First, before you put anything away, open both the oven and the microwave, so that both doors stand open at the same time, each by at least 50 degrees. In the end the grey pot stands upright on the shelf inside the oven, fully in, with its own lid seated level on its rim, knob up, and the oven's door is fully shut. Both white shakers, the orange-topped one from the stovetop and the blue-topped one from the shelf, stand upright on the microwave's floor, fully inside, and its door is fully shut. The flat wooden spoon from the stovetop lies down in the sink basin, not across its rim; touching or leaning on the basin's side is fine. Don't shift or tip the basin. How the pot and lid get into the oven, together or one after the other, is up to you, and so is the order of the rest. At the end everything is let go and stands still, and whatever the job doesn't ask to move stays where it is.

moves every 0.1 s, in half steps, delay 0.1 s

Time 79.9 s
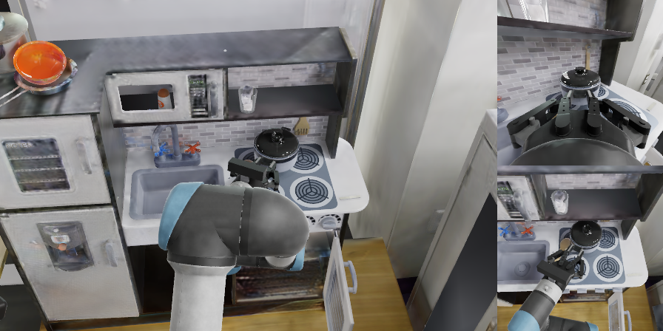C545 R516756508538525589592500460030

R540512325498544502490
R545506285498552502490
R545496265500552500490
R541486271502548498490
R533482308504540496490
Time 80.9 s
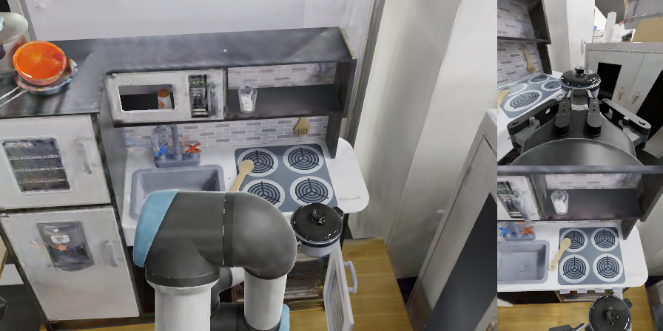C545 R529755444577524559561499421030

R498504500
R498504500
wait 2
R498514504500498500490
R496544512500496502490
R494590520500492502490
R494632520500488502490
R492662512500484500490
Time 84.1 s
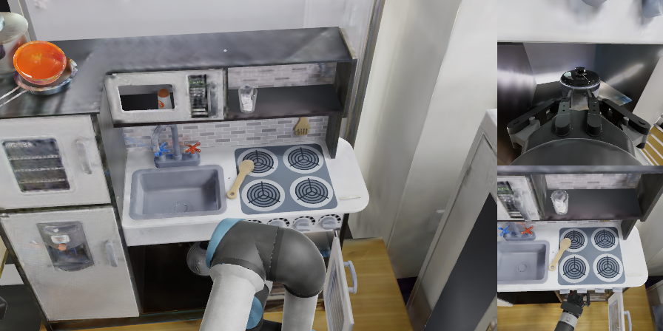C545 R523825496528524593596500471030

hold
hold
R500502500498500500522
R500504500498500500522
R500502500500500500522
R500500500500500500515
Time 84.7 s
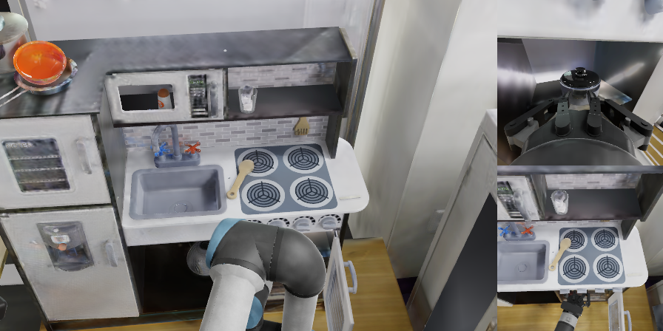C545 R523826496528524593596500471042

R492476470
R483456442
R487426418492494502500
R497414418484486502500
R521402424478480502500
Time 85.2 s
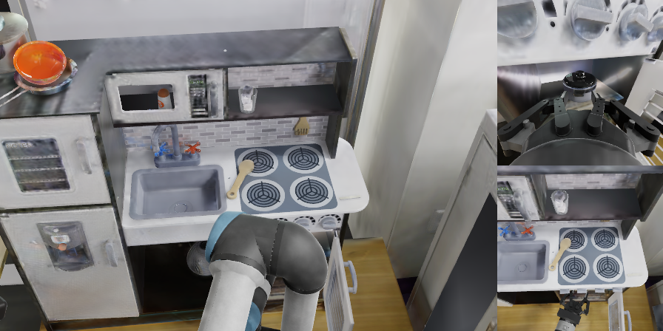C545 R522818486526528592596499473051

R539398433478478500500
R559398447478480500500
R565398451478480500500
R573402459478480502500
R575402461476478502500
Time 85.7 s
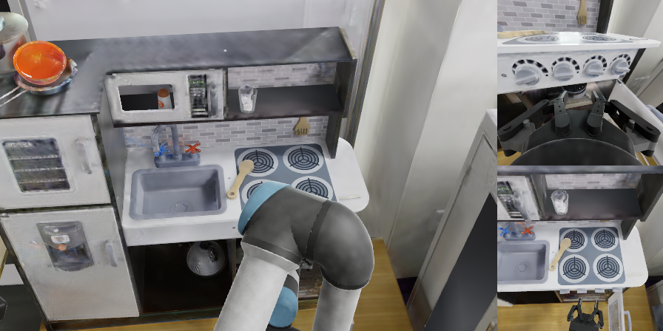C545 R532797472511545589599497489051

R580404467476478500500
R582404467478480500500
R584406471478480500500
R586406471478480502500
R588406475478480500500
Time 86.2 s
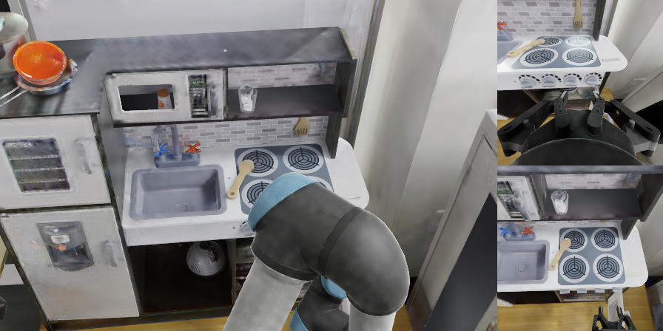C545 R550776464496561579600498506051

R590406475478480500500
R556438485486486498500
R524468494496494498500
R500496502
hold
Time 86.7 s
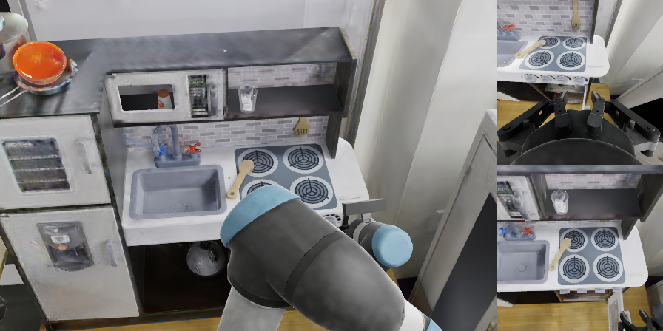C545 R563763460488570571599500517051

hold
hold
R514518502
R548566505
R590630503
R616682494
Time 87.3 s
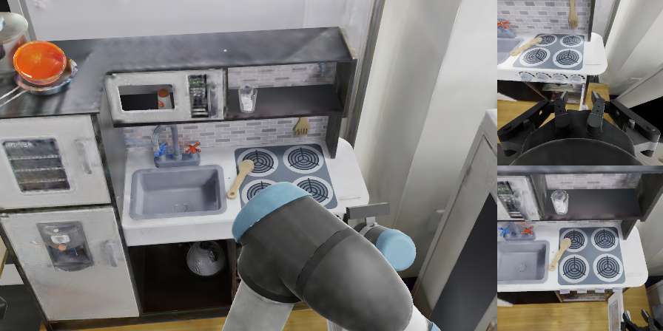C545 R568770461488569571599500517051

R616702482
R594688473
R558632475
R526564486
R508516496
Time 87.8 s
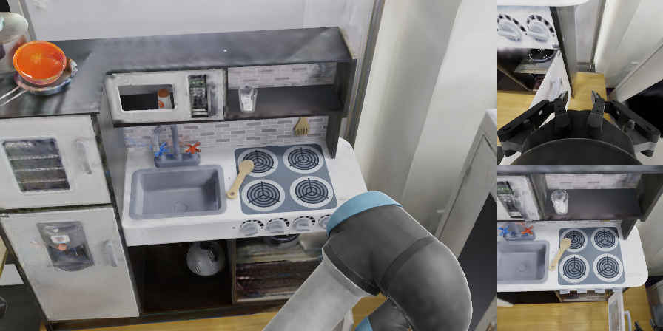C545 R588807457488569571599500517051

R502500500
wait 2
R490500498500502500500
R478500496500504500500
R468500494500506502500
R466500494500506500500
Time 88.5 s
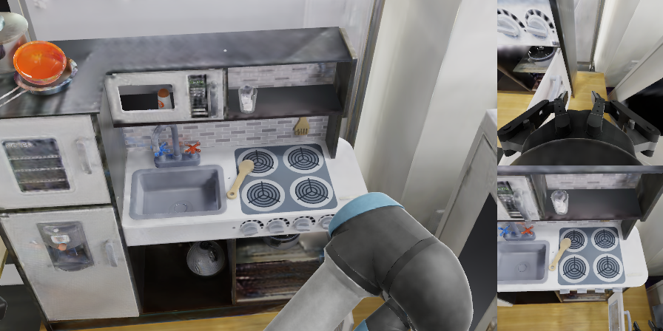C545 R586808456489569571599500515051

R466500492498506500500
R464500493498506500500
R464500495500506502500
R476500498
R476500498500506500500
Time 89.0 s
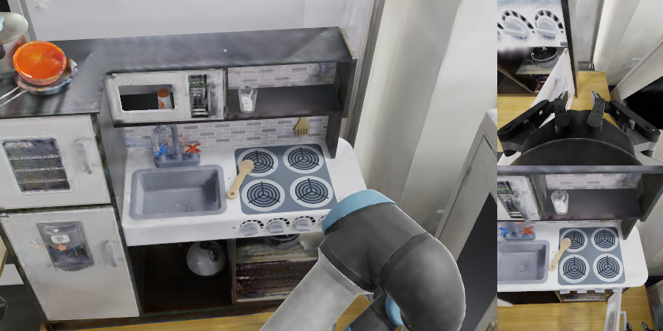C545 R579808455492569572599500510051

R472502496498508500500
R462502497498510500500
R464502497500508500500
R464502497500508500500
R464502499500508500500
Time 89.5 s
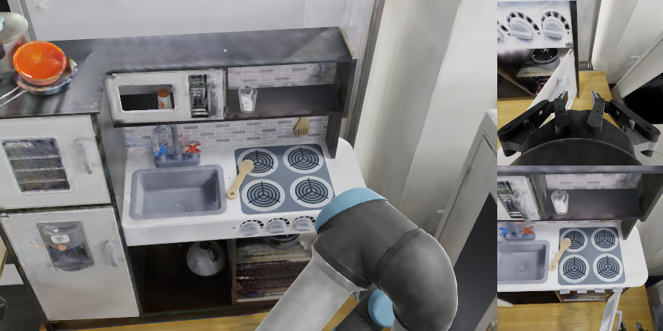C545 R574808454497569572600500504051

R462502503498510500500
R462504505500510500500
R462504503500510502500
R464504503500510502500
R466502504498510500500
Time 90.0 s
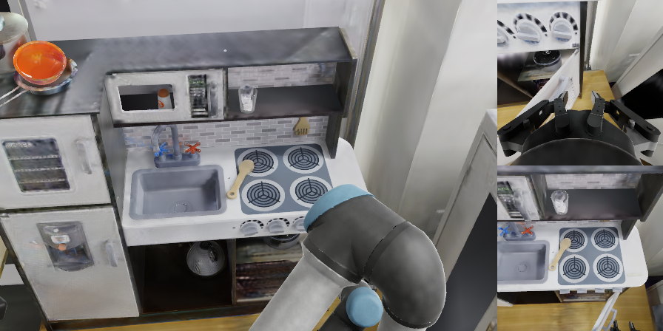C545 R566808455503569572600500497051

R466502508500510500500
R464502509500508500500
R464504511500508502500
R466504508500508500500
R468504510502510500500
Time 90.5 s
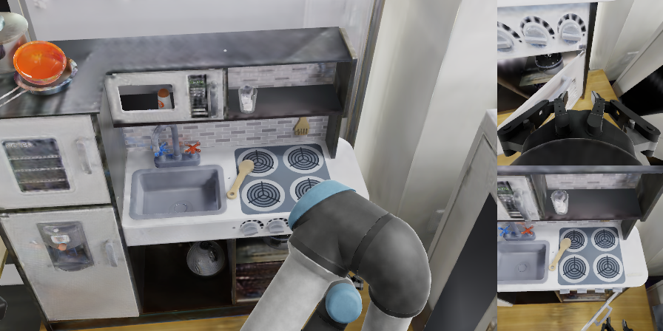C545 R559808457508569572599500489051

R470502512504510500500
R468502516504510500500
R468502518506510500500
R472504516504510500500
R474504518504510500500
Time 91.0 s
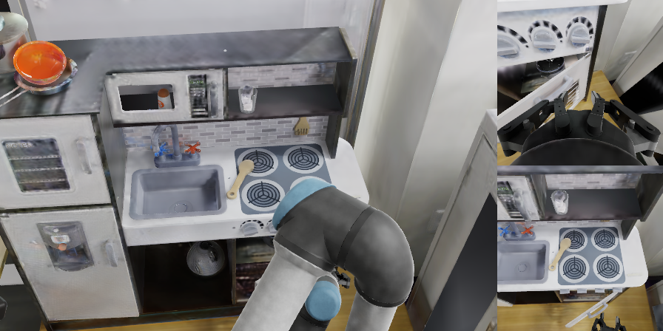C545 R553808460514567573598500481051

R476502520504508498500
R474502522506510498500
R474502522506510498500
R476502520506510500500
R478502522504508498500
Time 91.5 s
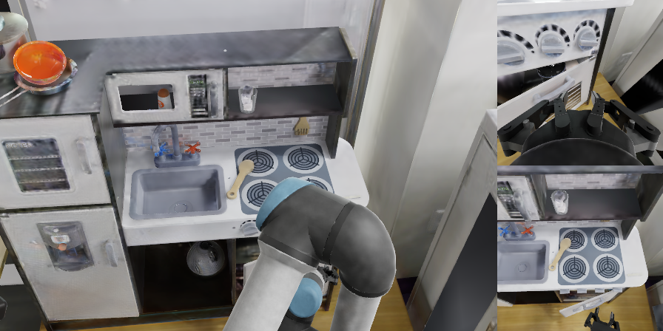C545 R548808465520563575596500474051

R480502524504508498500
R478502528504510498500
R478502528506510500500
R482502524506510500500
R486502518504506498500
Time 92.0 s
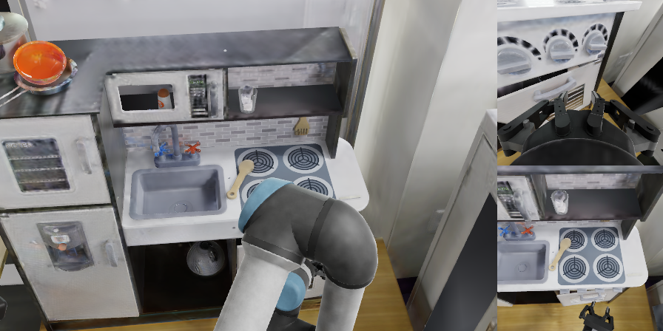C545 R544808471527560575594500467051

R490502512
R492502510
R496502510
R496502510
R498502508
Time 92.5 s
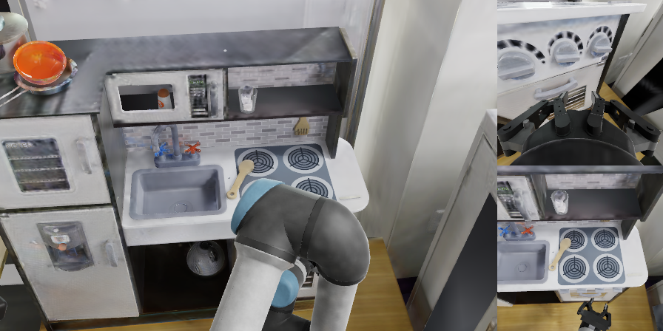C545 R542808473529559576594500465051

R500480476
R503456444
R491416442496502502491
R478394466490500504491
R454380497488500504491
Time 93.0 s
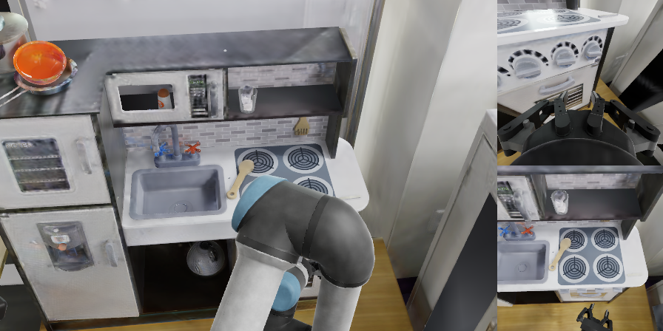C545 R542799466528561574593500464047

R440384507486498504500
R426392519486500504500
R422394523486498506500
R418398529486498506500
R418400531486498506500
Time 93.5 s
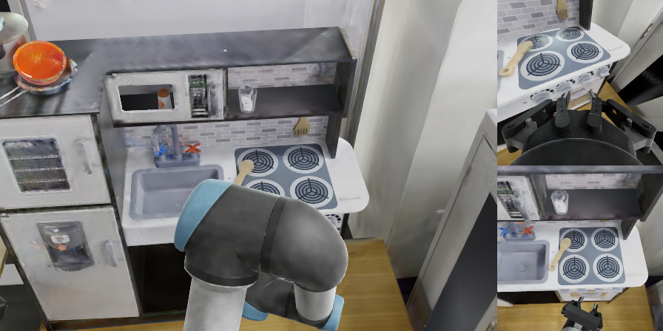C545 R528775469525570567594500465042

R414402533486498504500
R414404535488498504500
R413406537488498504500
R413408539488500504500
R442440525492500502500
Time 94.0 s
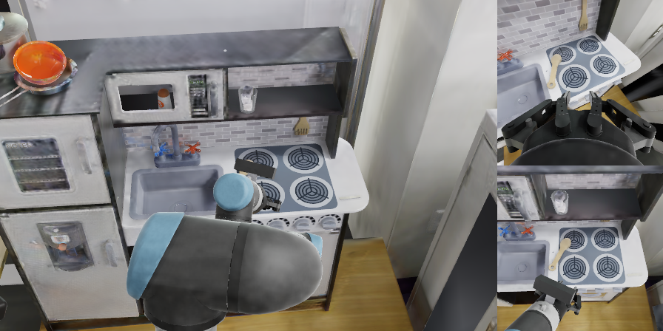C545 R509755477521578558594500467042

R474470510
R498496500
R498494500
R498494500
R498496500
hold
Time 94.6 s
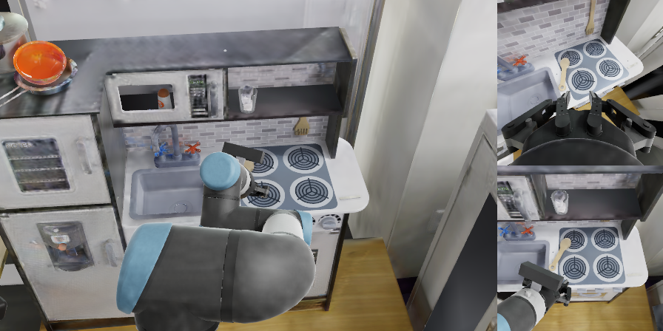C545 R504749479520580557594500467042

hold
R490510530498500502500
R465534594494500502500
R440564651490500504500
R438568637490500502500
R465544573
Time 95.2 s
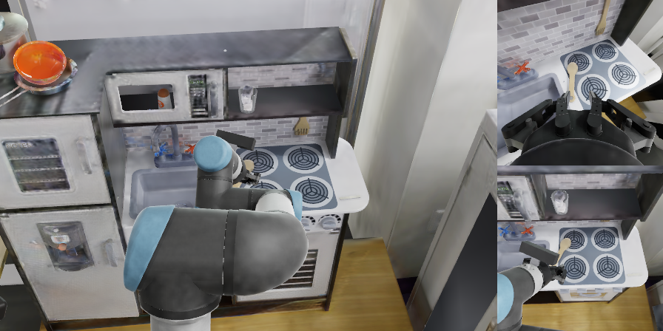C545 R497756496519582554594500467042

R488518518
R500506500
R500506500
R500506500
R500504500
hold
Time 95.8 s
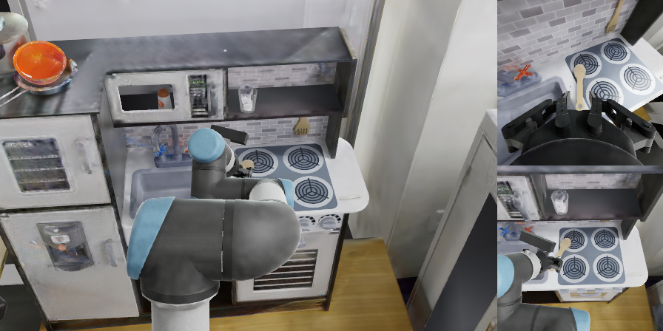C545 R494759502519583552594499467042

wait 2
R506526516
R517576548
R523596558
R517566540
R508520512
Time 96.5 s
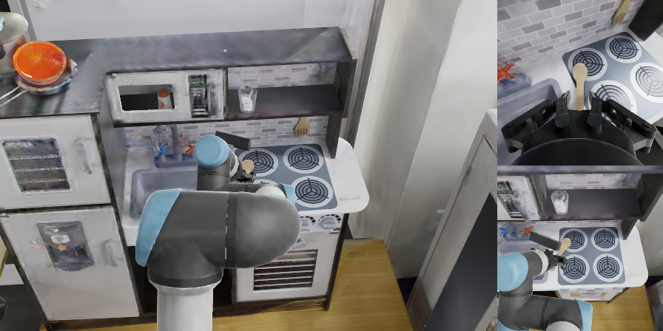C545 R496771509519583552594499467042

R502500502
hold
hold
R502496500502498500460
R502494500502498500460
R502496500500500500460
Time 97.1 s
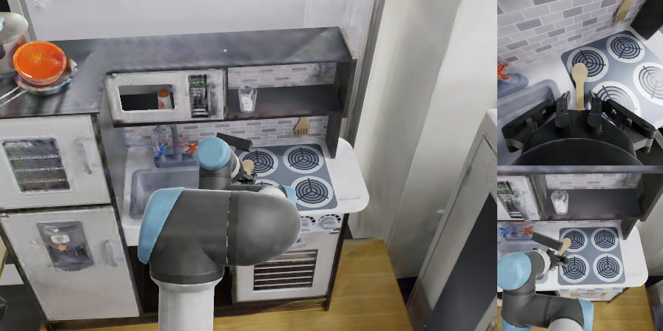C545 R497772510519583553594499467034

R500496500500500500474
R500496500500500500483
R500496498500500500483
R500482496500500500483
R498466494
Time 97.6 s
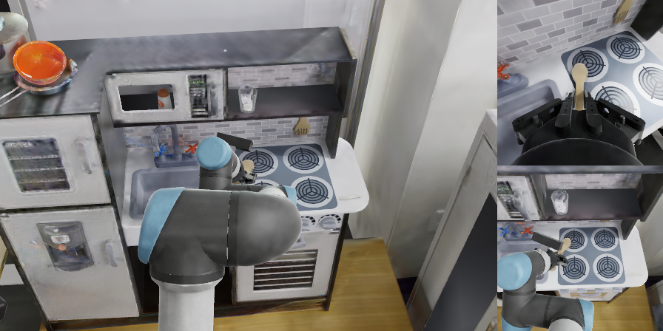C545 R497772510519583552594499467017

R501442458500484500490
R505430422500466500490
R509420396500454500490
R509420398502452502490
R509420398502454502490
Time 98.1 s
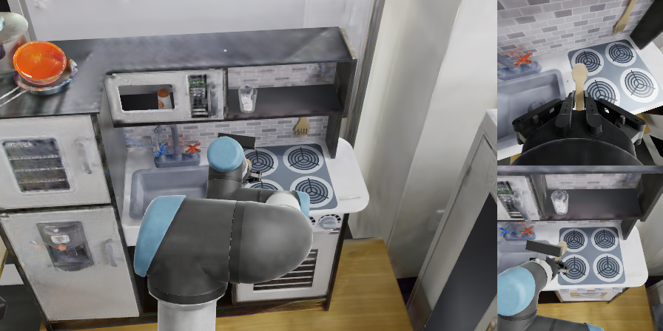C545 R498759496508583555599500487017

R509422398502454500490
R509422396500454498490
R511424396500454500490
R507448432500470500490
R502478470500488500490
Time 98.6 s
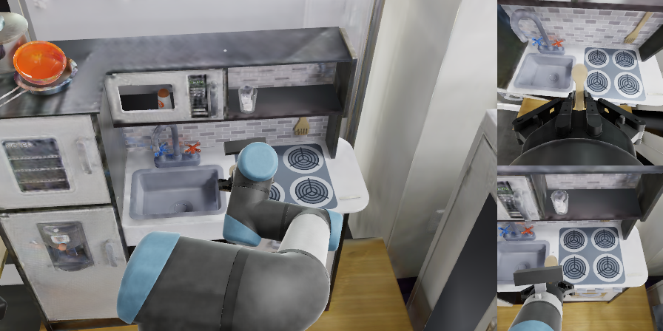C545 R500742474488583554597500522017

hold
hold
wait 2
R494504508500496500490
R476520526498484500490
R453542555496466498490
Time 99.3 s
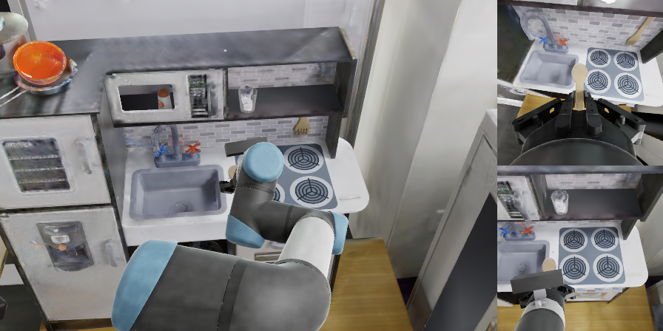C545 R499741472486583554597500526017

R425568579494448496490
R403590595496436496490
R387610598496430498490
R375628592498428502490
R371636580500428502490
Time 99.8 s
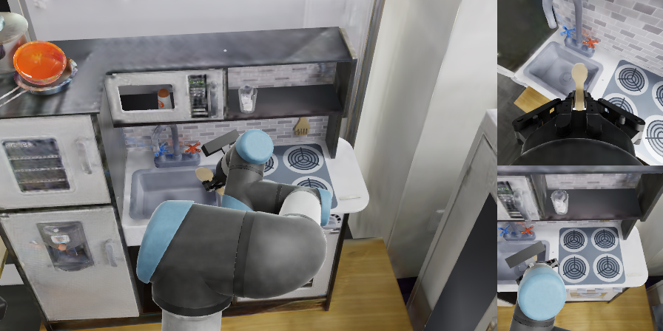C545 R481759491467585540577500564017

R375634564502434504490
R389622548504442504490
R410600531502456506490
R442568517502472504490
R472532506500488502490
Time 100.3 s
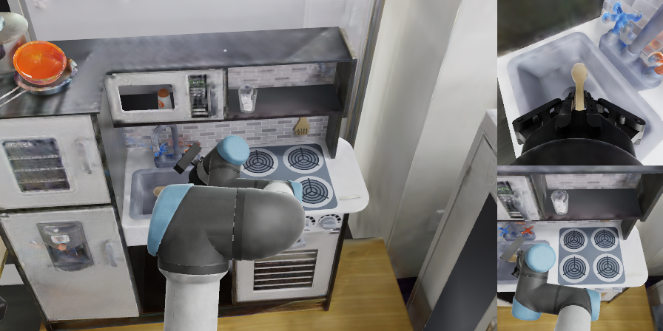C545 R456785503449583523541500591017

R492510500
hold
hold
hold
R498504500500500500525
R498504500500500500525
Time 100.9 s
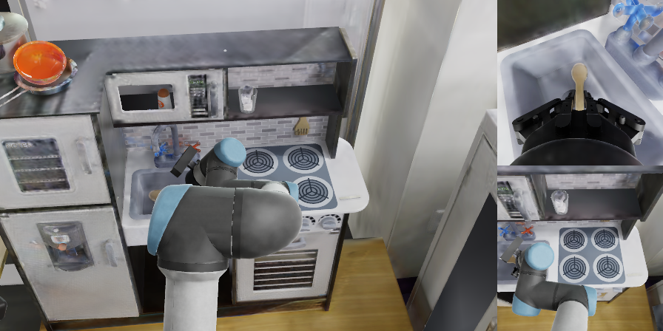C545 R454788504448583521538500593017

R500502500500500500525
R500500500500500500517
R506478498
R512454496
R512418476
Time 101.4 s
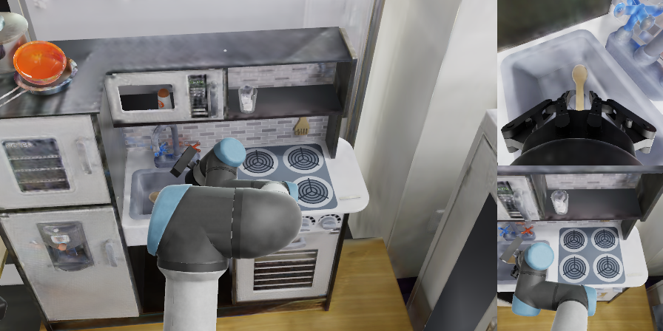C545 R454786503448583521538500593042

R511398458
R509382448
R509380452
R507378458
R507378462
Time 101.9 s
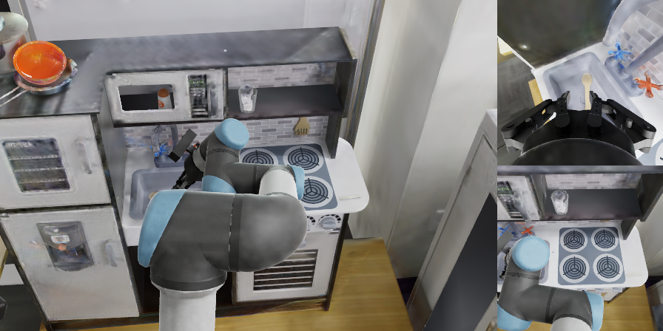C545 R456764495448583521538500593042

R508420478
R506462490
R504494500
R504494500
R504494500
R504496500
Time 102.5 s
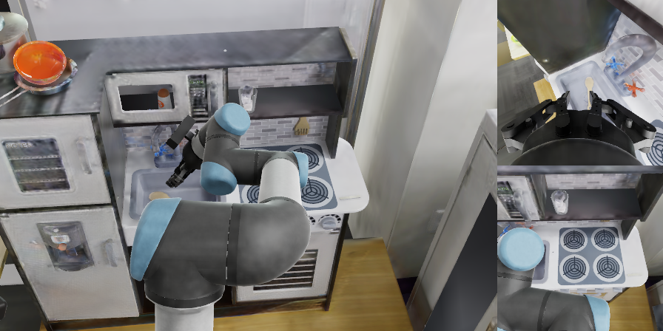C545 R456751491448583521538500593042

hold
hold
hold
hold
hold
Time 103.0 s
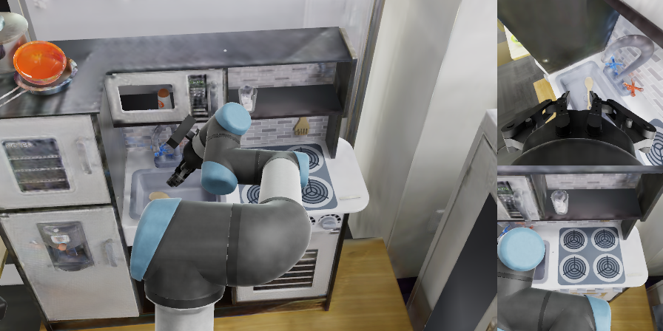C545 R457751491448583521538500593042

hold
hold
hold
hold
hold
